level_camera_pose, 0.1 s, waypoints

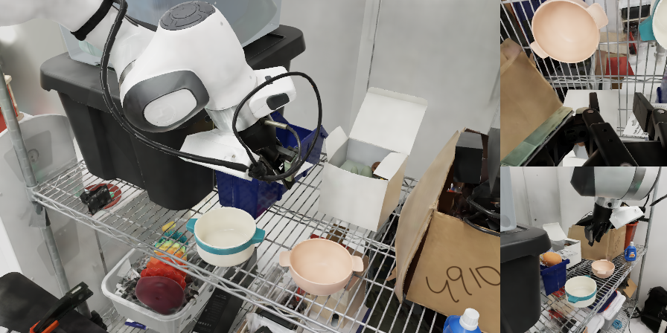R 51 461 659, 38 89 24, -76 15 63, 39. Camera 672, 0 55 83, 100 0 0
R513615415538589524424515563039

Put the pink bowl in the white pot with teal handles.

R518616412537592514441512580040
